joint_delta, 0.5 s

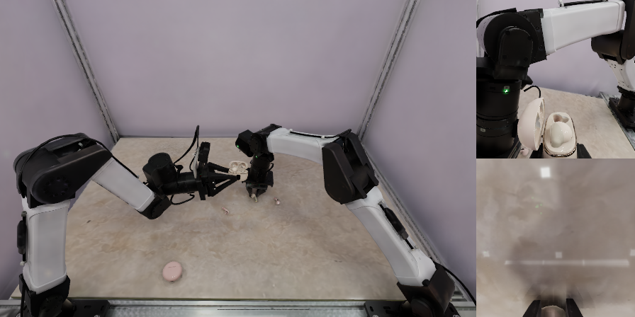R joints 40 146 128 -66 -5 44, 384 -58 15, 2 12 -99, -7 -99 -12, 18. L joints -39 116 46 78 46 -16, 291 14 189, 10 -99 10, -98 -8 18, 23. Camera -179 -11 642, 77 1 -64, 1 -100 -1

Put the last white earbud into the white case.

R504434497493541490497 L500500500500500500494
